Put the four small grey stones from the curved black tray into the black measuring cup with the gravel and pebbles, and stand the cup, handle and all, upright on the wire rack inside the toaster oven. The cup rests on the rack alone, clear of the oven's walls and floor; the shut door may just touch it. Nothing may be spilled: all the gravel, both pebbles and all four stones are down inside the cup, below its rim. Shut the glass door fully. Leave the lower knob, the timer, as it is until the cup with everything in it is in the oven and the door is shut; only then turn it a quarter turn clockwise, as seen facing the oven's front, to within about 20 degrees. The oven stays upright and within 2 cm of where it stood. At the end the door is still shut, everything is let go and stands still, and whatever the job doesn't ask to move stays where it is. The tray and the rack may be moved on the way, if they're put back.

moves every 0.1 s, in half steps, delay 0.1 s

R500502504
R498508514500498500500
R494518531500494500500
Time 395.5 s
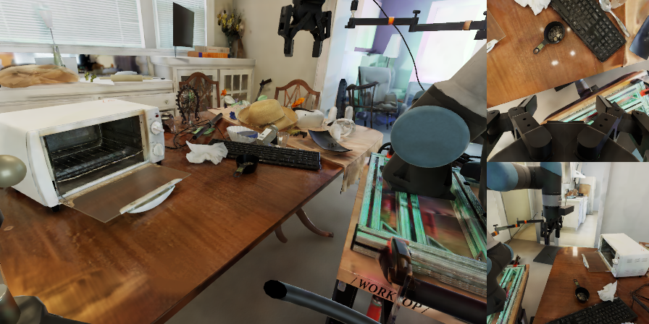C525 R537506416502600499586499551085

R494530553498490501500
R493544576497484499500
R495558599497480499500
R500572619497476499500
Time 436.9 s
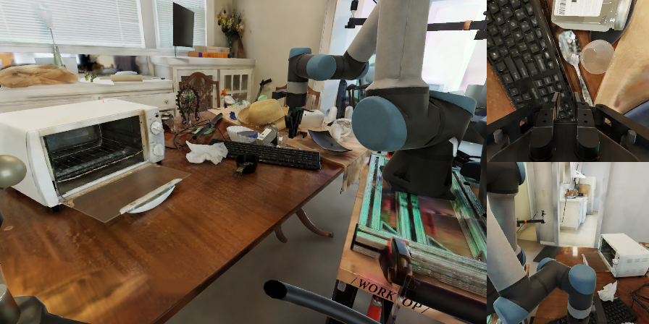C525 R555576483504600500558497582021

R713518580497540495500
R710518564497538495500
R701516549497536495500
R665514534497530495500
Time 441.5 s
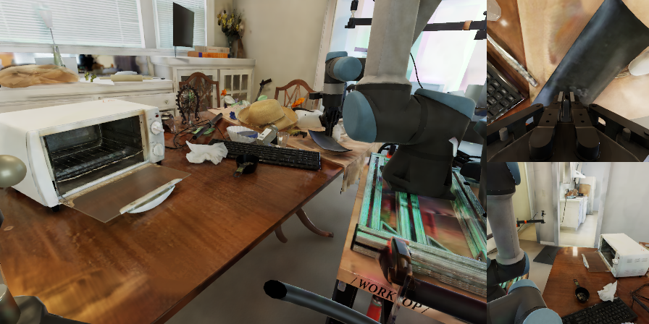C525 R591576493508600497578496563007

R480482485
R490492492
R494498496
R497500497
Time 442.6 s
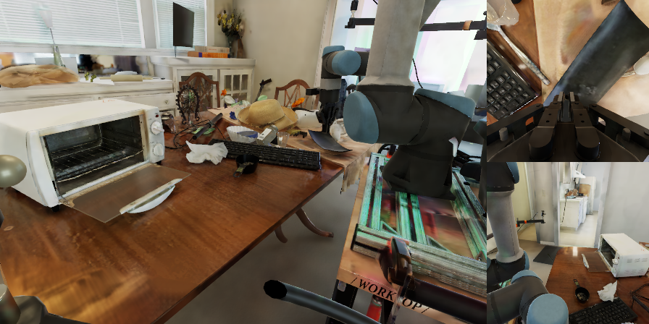C525 R587573490507600496578496563007

R344514472505500502493
R287518448506500504493
R240520419507500506493
R289516428505500506493
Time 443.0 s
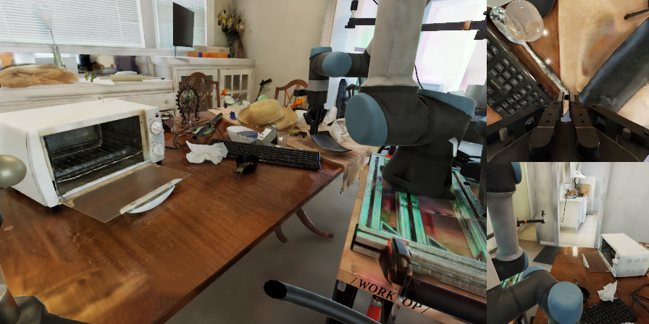C525 R571575487507600498578496563007

R271520398505500506493
R264522369503500507493
R310518389503500505493
R302520360503500505493
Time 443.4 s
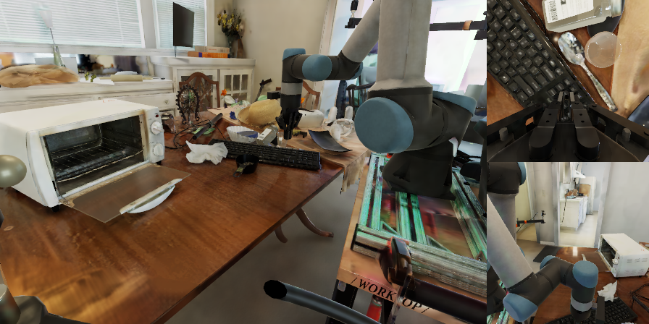C525 R543577475504600500578497563007

R308520340501500506493
R313522324501500506493
R358516358
R383514369
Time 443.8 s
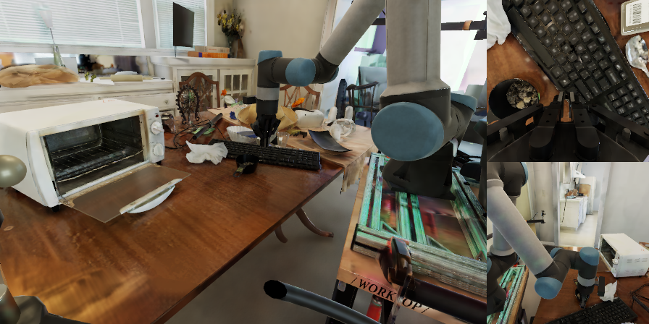C525 R520580457502600500578499563007

R416510402
R443506434
R464504459
R480502481
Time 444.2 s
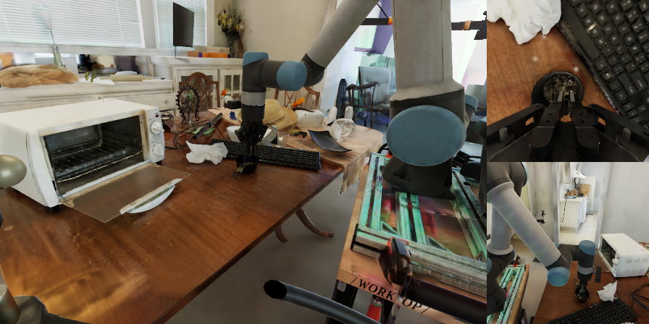C525 R509581443501600500578499563007

R488500492
R493500499
R494500501
R495500503
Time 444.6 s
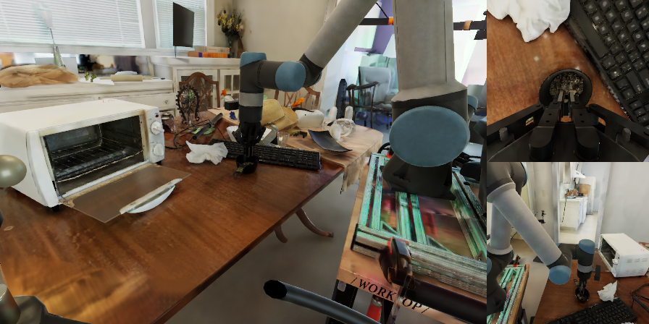C525 R508582441501600500578499563007

R496500502
R497500503
hold
hold
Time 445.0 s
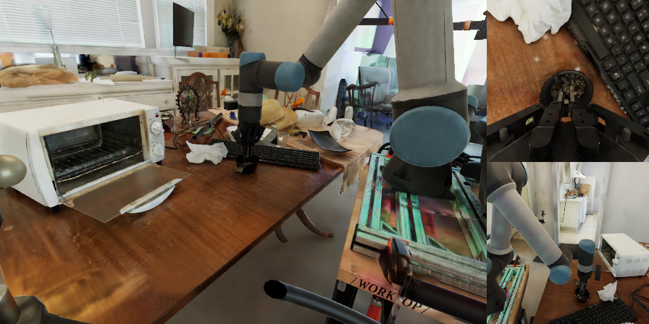C525 R507582442501600500578499563007

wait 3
R502512499
R503534501
R503546501
R503542501
R504532498
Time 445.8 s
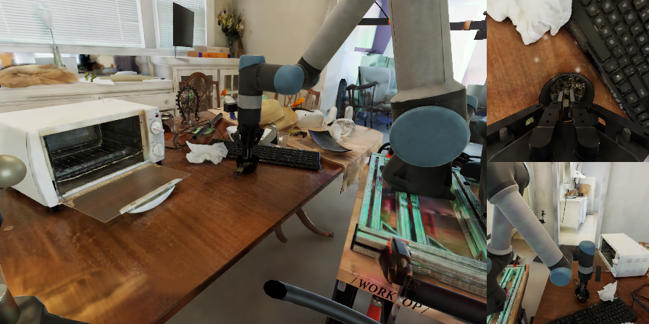C525 R507584442500600500578500563007

R504520498
R505512496
R505508496
R505504496
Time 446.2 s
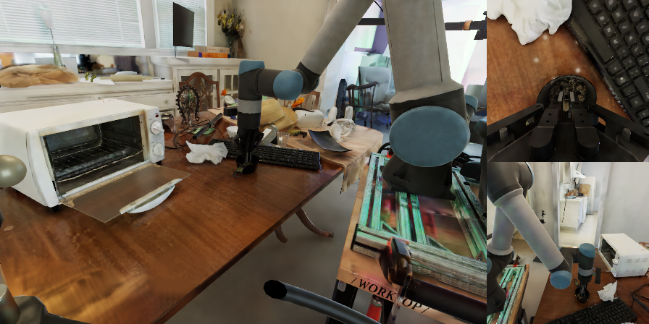C525 R507587442500600500578500563007

R505504497
R504502498
hold
hold
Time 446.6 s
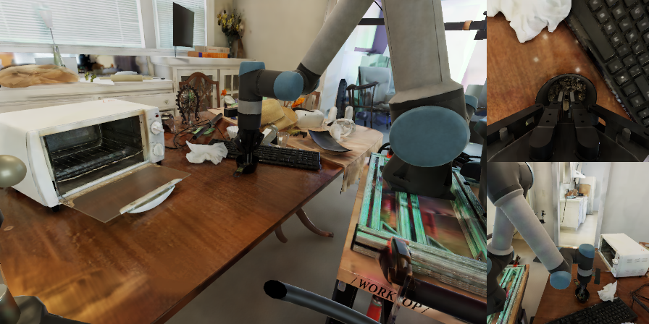C525 R507588442501600500578499563007

hold
hold
R498498501500500500531
R498498501500500500531
R498482501500500500531
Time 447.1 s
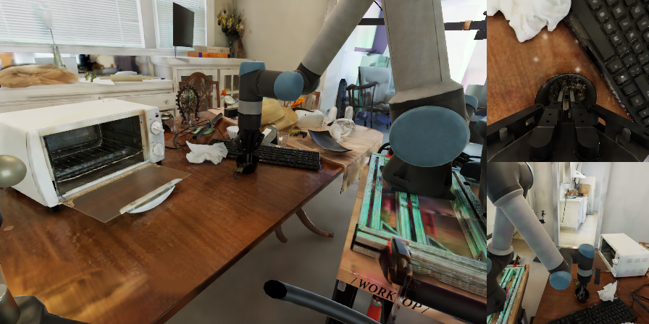C525 R507588442501600500578499563007

R497466499500500500531
R493446485501500502520
R487430471501500502507
R482430460
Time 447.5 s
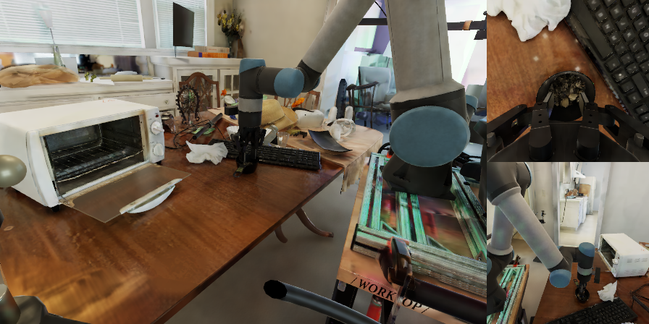C525 R508585441501600500578499563038

R479434455
R483452464
R486466475
R492480486
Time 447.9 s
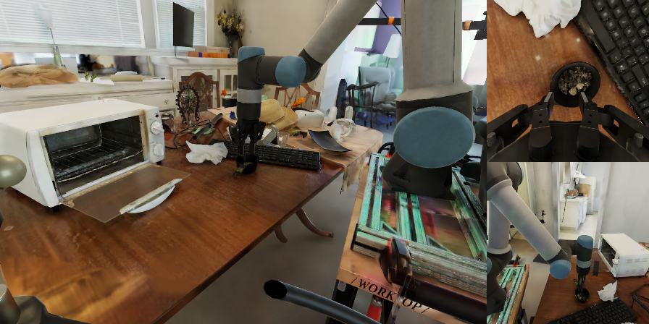C525 R506578436501600500578499562038

R492486493
R494490496
R493492499
R496494500
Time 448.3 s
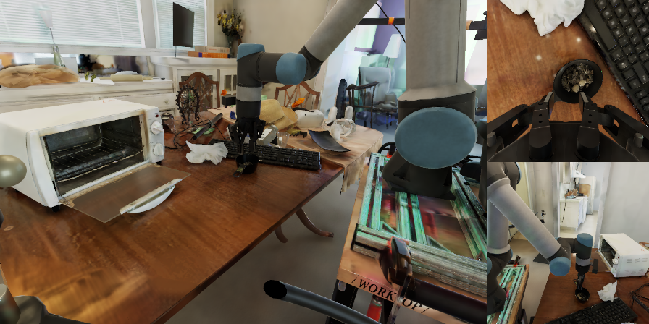C525 R506576435501600500578499562038

R496496500
hold
hold
hold
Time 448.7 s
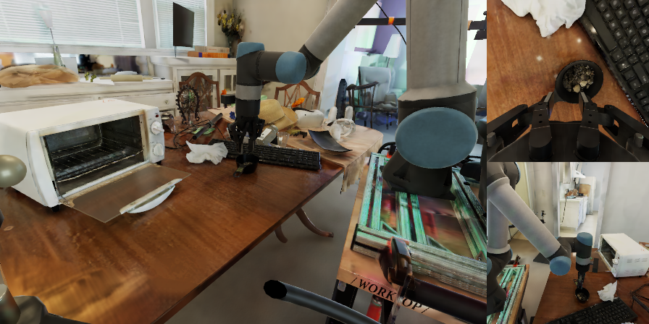C525 R505576435500600500578500562038

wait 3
R502504499503504497500
R503508497504510494500
R503512492509518491500
R504516489512524488500
R504520485517532485500
R503522483523538483500
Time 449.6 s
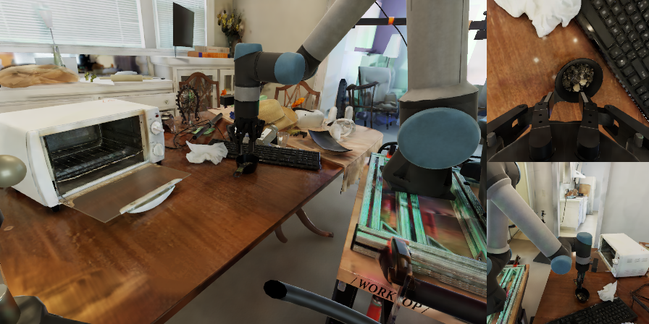C525 R505576434503600503582496557038

R504524480527544483500
R503524479533548485500
R503522477538550487500
R500520476543552489500
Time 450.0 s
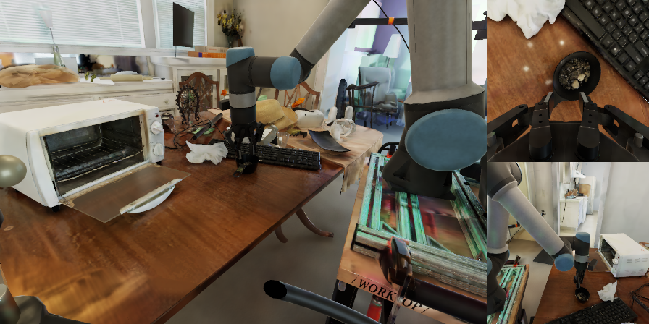C525 R505579432511599512590485541038

R497518475548554494500
R495514474549554497500
R491512476554552502500
R488508475553550506500
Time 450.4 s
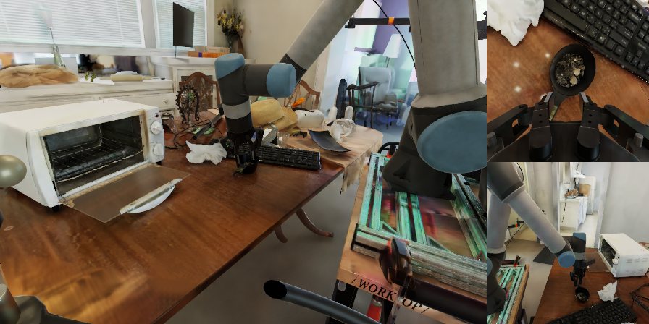C525 R505581429519594527596476517038

R486504474555548510500
R485502472555544514500
R483500473552540518500
R483498473549536521500
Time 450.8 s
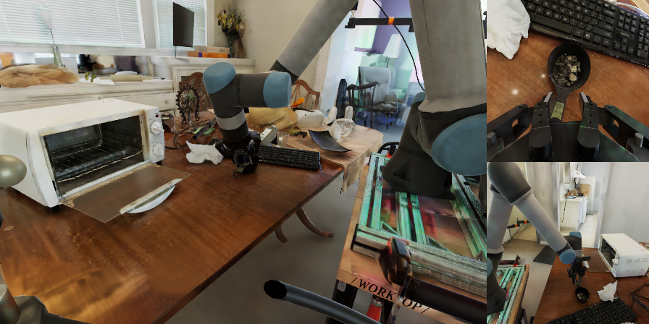C525 R503581426523587543597479491038

R484496474546532523500
R485494476541526523500
R486494478535522519500
R487496482529516515500
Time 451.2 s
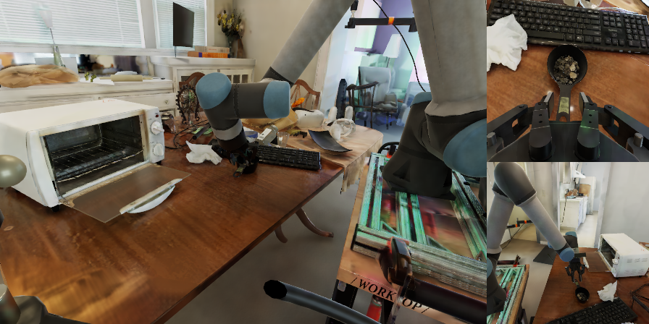C525 R501581422522580556596491475038

R490498487521512512500
R494500492514508507500
R497500495509504505500
hold
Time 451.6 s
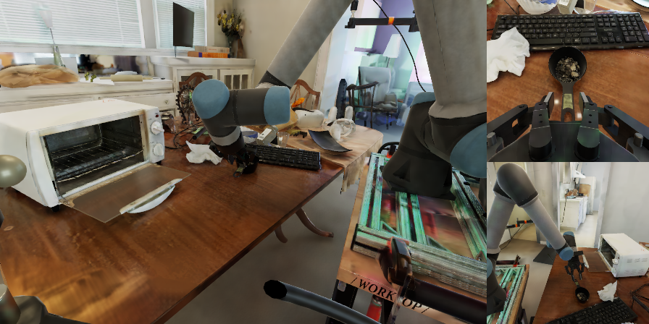C525 R500580421521575563595499469038

hold
hold
hold
hold
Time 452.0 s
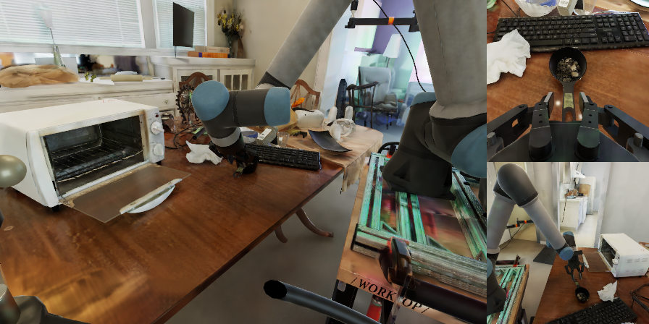C525 R500580420521574564595501468038

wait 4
R501518497
R500552496
R499568494
R499560494
R500544496
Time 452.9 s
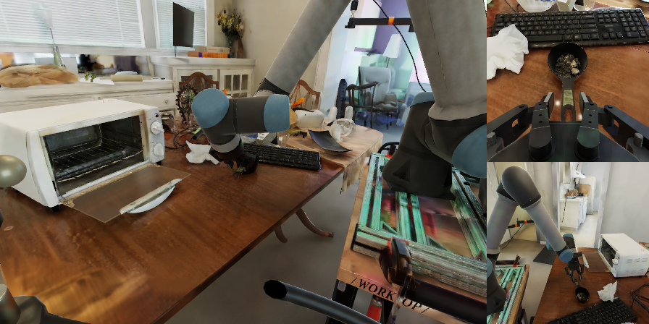C525 R500585420521574564595500468038

R498524496
R499512498
R499506498
hold
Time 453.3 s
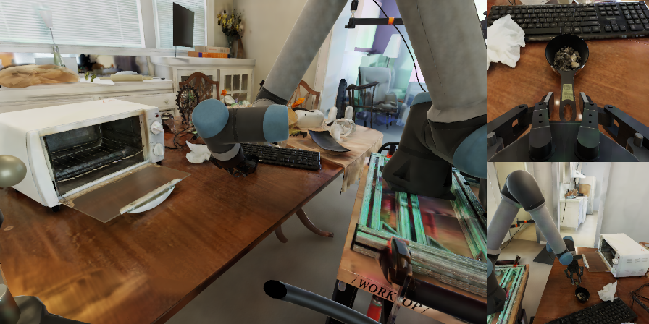C525 R500589420521574564595500468038

hold
hold
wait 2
R498498501500502500462
R498498501500500500462
